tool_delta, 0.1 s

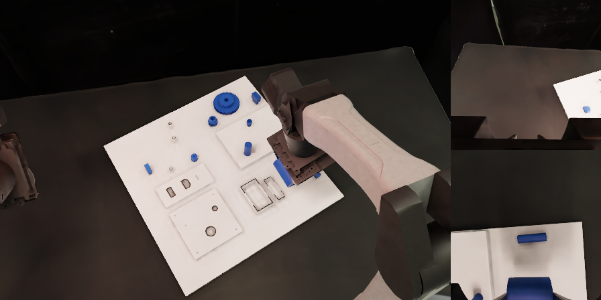R 120 732 367, 23 95 21, 47 8 -88, 54. L -326 590 271, -19 66 73, 97 1 24, 26. Camera 809, 0 87 49, 100 0 0

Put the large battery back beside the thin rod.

R509508527494501493459 L500500500500500500499
